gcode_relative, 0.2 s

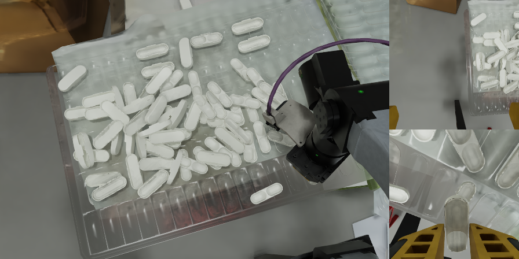R 185 -247 143, -4 -8 -100, 47 -88 5, 18. L 271 246 385, 46 -2 -89, -3 -100 1, 93. Camera 104 -12 783, 29 -8 -96, -27 -96 0

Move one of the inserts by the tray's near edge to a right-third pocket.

T1 G91 G1 X-0.1 Y-15.4 Z-4.3 A-0.6 B-0.8 C-7.6 S13.7
